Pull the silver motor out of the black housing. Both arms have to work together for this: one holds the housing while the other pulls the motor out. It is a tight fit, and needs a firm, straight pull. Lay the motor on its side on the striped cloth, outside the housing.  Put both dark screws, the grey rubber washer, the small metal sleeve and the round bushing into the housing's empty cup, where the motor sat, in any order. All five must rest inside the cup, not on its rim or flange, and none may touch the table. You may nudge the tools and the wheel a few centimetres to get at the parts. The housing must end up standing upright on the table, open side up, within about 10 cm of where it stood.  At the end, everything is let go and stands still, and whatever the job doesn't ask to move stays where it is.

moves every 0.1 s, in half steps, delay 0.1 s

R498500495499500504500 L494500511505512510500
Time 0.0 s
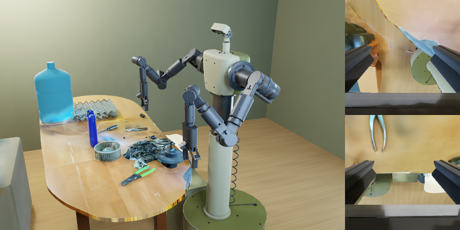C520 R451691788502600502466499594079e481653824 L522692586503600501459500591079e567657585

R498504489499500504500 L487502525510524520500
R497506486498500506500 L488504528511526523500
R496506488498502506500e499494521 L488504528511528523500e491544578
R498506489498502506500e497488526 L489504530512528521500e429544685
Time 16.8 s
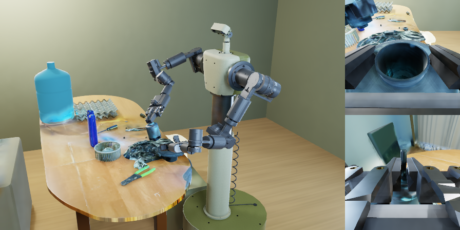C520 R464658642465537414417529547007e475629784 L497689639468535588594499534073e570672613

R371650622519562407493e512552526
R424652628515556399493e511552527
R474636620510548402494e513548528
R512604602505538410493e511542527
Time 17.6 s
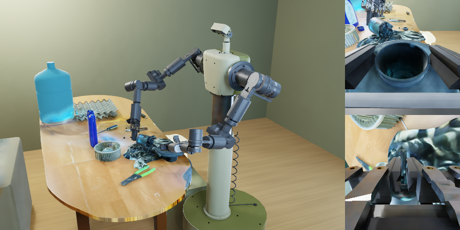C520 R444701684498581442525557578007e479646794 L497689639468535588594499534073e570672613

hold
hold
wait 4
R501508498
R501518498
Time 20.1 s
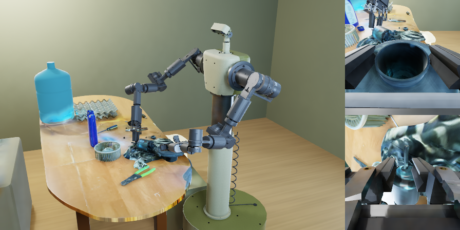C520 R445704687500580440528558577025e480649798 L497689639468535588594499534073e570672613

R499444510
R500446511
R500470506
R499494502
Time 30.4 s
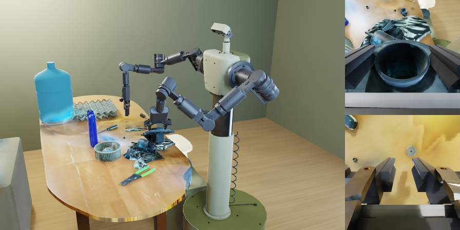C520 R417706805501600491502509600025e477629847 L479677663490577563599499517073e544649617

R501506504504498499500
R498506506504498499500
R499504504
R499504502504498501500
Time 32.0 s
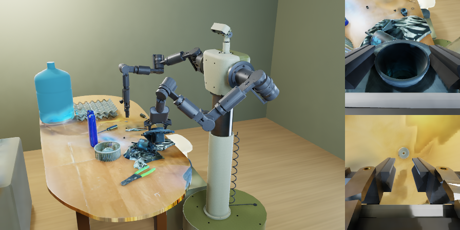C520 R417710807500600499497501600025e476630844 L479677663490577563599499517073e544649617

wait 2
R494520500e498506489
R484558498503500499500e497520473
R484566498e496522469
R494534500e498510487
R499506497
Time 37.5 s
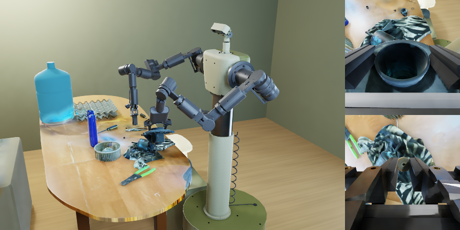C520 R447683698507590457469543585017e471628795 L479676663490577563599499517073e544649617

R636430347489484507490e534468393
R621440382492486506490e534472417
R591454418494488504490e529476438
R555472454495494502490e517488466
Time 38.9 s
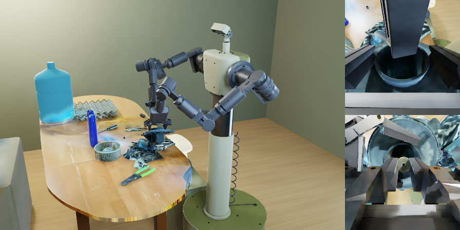C520 R478669662508586450456548576017e480621769 L479676663490577563599499517073e544649617

R503518486
R503520486
R502520488
R504520489
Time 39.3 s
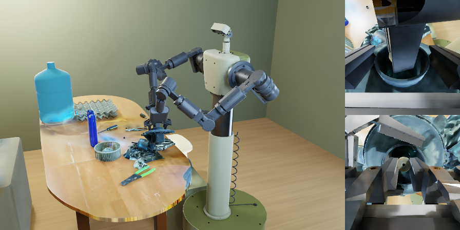C520 R478673659508586450456548576017e482622767 L479676663490577563599499517073e544649617

R502522488
R502522488e504496495
R504520489e502494494
R502520488
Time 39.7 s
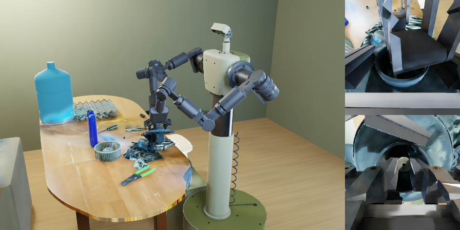C520 R479678657508587451456548576017e483624766 L479676663490577563599499517073e544649617

R503520486
R502520488
R502520488
R502512494500500500514
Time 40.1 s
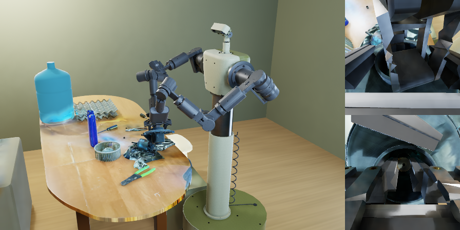C520 R479682654508586450456548576017e484624765 L479676663490577563599499517073e544649617

R503502499500500500510
R500500500500500500509
hold
hold
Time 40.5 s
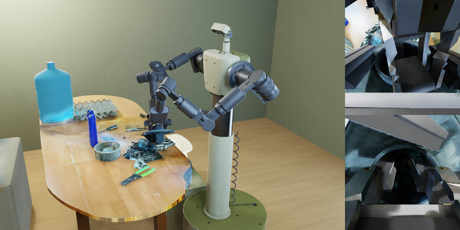C520 R479683654508586450456548576025e485624764 L479677663490577563599499517073e544649617

hold
hold
R497474514
R496448528
R494444534
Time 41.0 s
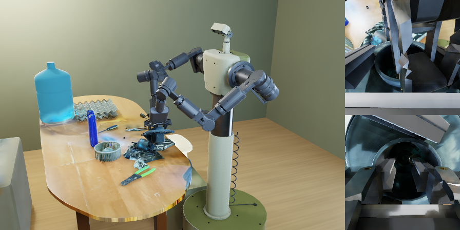C520 R480678656508586450456548576025e483623766 L479676663490577563599499517073e544649617

R492442535
R485450535504508499500
R482458534507514498500
R482460534507516498500
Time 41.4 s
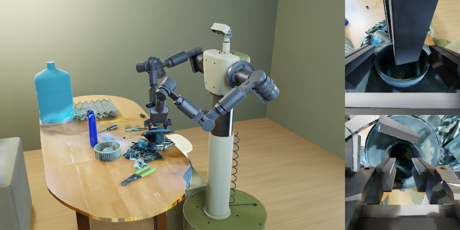C520 R478669663507587452460547579025e480619769 L479676663490577563599499517073e544649617

R482460534508518496500
R489476517503508497500e490474509
R497494503e494488506
hold
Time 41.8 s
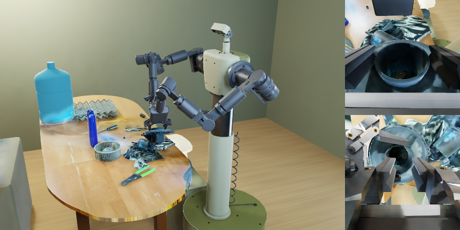C520 R475662668505589455468544584025e477613771 L479676663490577563599499517073e544649617

hold
hold
R479510516503508499500e495504509
R423538560508526494500e483520536
R361576620517548489500e471538568
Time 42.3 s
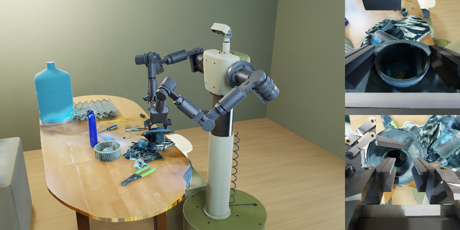C520 R471663671503589455472544586025e476614774 L479676663490577563599499517073e544649617

R325610686525568483500e467550597
R319630743532580482500e469554621
R340636787535582481500e479554630
R419578673520546490500e491532578
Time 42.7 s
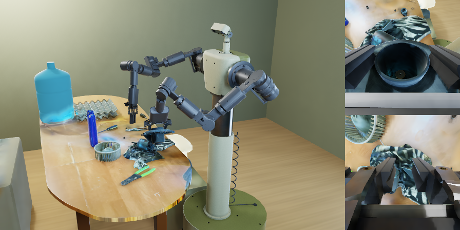C520 R435687714496597474525526593025e470623794 L479676663490577563599499517073e544649617

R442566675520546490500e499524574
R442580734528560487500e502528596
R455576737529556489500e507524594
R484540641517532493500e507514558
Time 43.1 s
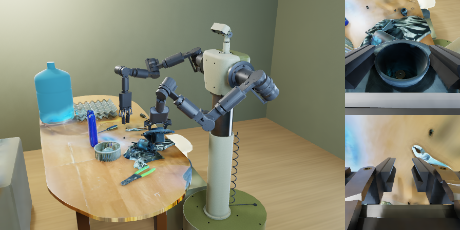C520 R421704760498600495562505578025e469630813 L479676663490577563599499517073e544649617

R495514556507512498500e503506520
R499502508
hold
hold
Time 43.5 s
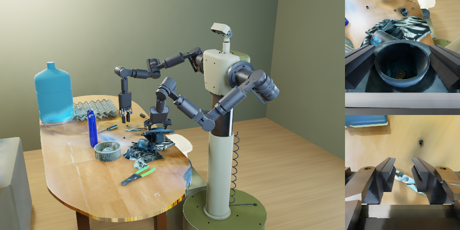C520 R419707772499600500570501572025e470632819 L479676663490577563599499517073e544649617

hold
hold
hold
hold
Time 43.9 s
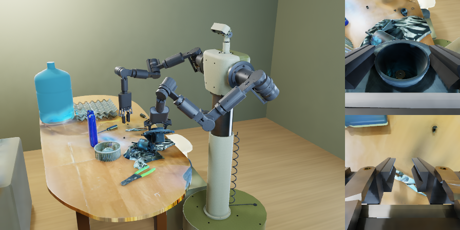C520 R419707772499600500570501572025e470632820 L479676663490577563599499517073e544649617

hold
R505504517500502500500e504506518
R518510555500508500500e514516560
R533512586500512500500e524520592
R530510577502510501500e524514576
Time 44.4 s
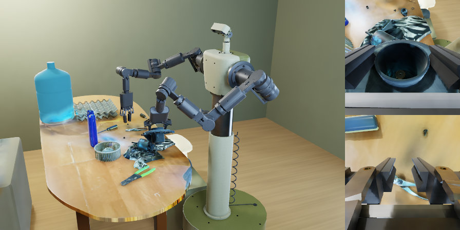C520 R423709781499600499573501568025e472634827 L479676663490577563599499517073e544649617

R514506537e511506534
R502502505
R500500500
hold
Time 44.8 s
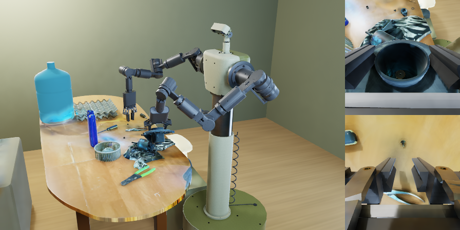C520 R425709786499600500575500566025e474635834 L479676663490577563599499517073e544649617

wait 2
R494518504e503504499
R483554517e506514500
R481560523e509518499
R492530512e504510499
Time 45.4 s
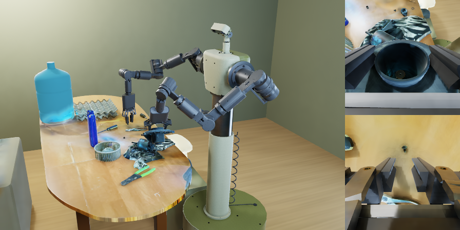C520 R422718789499600500575500566025e475637834 L479676663490577563599499517073e544649617

R499506502
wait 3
R499504502
R497506501
R496506501
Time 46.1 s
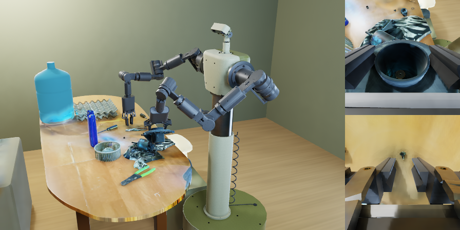C520 R422719789499600500575500566025e476638834 L479676663490577563599499517073e544649617

R496506501
R498504499500500500475
R500500500500500500475
R500500500500500500486
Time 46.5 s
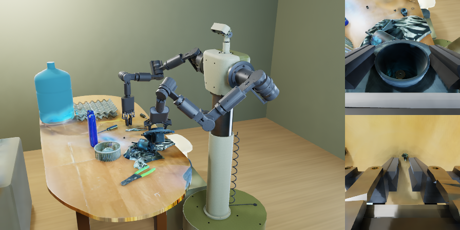C520 R421720789499600500575501566009e476638834 L479676663490577563599499517073e544649617

hold
hold
hold
R500486500
R500472500
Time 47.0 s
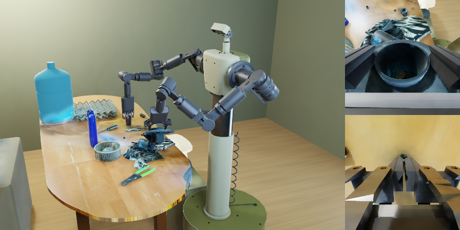C520 R422719789499600500575500567003e476638835 L479676663490577563599499517073e544649617

R498454499493486502498
R498442499483472505498
R501434496485474505498
R505430491488478504498
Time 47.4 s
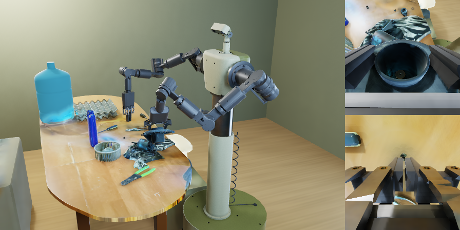C520 R422710789498600493565506576003e476635839 L479676663490577563599499517073e544649617

R507428486489478502498
R505428485488478504498
R505426485490478505498
R505426485490480505498
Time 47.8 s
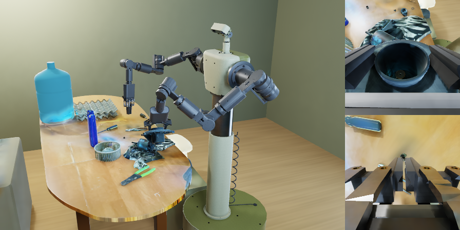C520 R423695785497599484551515585003e476630844 L479676663490577563599499517073e544649617

R503458492493490502498
R500490500
hold
hold
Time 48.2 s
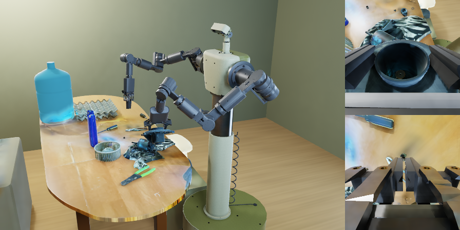C520 R423686784496598479545520587003e475627845 L479676663490577563599499517073e544649617

hold
R501500485497498501498e498502493
R503502446496494501498e490506473
R506500394491488501498e480508442
R515494346487482502498e477508417
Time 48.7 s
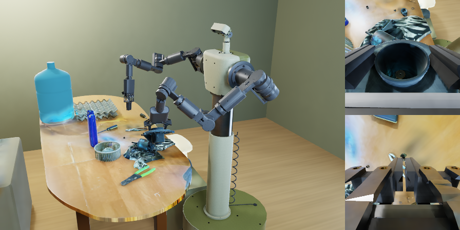C520 R424687776497597477542522588003e474628840 L479676663490577563599499517073e544649617

R530490311482478502498e478506396
R549482280482472504498e481504376
R569472266482468504498e488494362
R593462259481468506498e499486355
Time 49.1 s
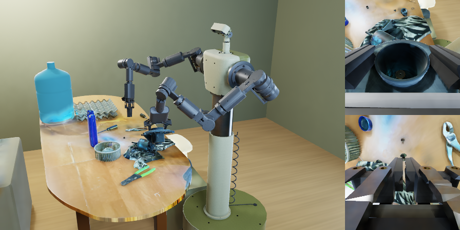C520 R432685735501594465525533591003e470629817 L479676663490577563599499517073e544649617

R613454269483468507498e512480355
R624452290487468508498e522474361
R633452312487470508498e531470371
R631456341488472509498e537472390
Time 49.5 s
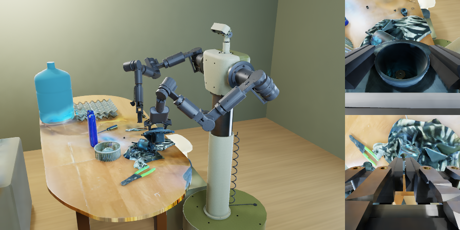C520 R456675687506589455502545589003e472624788 L479676663490577563599499517073e544649617

R615462375491476507498e537474409
R591470412494482506498e532480435
R554484451497490503498e519488464
R521494482e507496487
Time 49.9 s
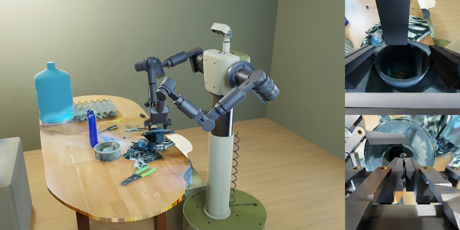C520 R478668664509587451486550586003e479620771 L479676663490577563599499517073e544649617

R503498497
hold
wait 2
R499510496
R501518490
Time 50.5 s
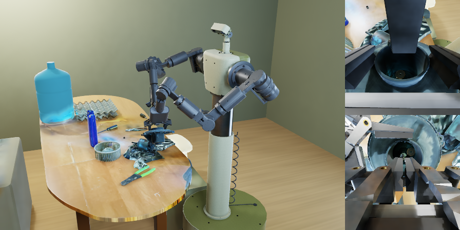C520 R479668662509587451485550585003e480619769 L479676663490577563599499517073e544649617

R502520488
R502520488
R502522488
R502522488
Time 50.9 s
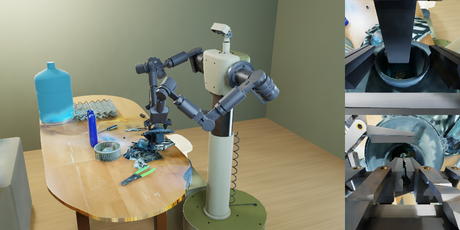C520 R478672660508587451485550585003e481620768 L479676663490577563599499517073e544649617

R502520488
R502520488
R502522488
R502522488
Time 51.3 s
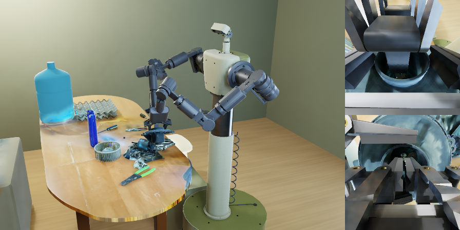C520 R478677657508587451485550585003e483622766 L479676663490577563599499517073e544649617

R502520488
R502520488
R502522488
R504522489
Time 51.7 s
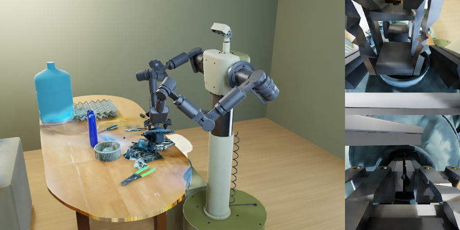C520 R479681655508587451485550585003e484623765 L479676663490577563599499517073e544649617

R503512492500500500516e500494500
R501502498500500500516e495492502
R500502500500500500514
hold
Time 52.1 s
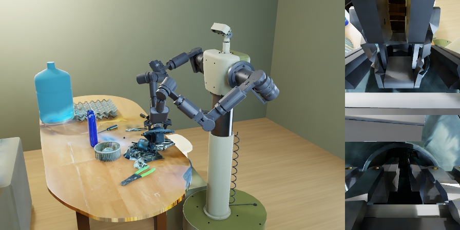C520 R479684654508587451485550586017e485623764 L479676663490577563599499517073e544649617

hold
hold
hold
R499482510
R497464520
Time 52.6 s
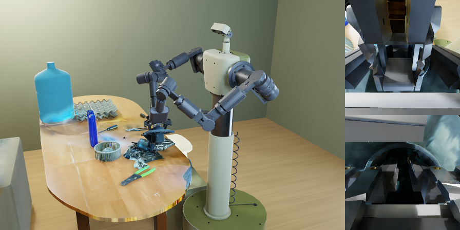C520 R480684654508587451485550585017e484623764 L479676663490577563599499517073e544649617

R496458522
R494460523
R496460524
R496462524
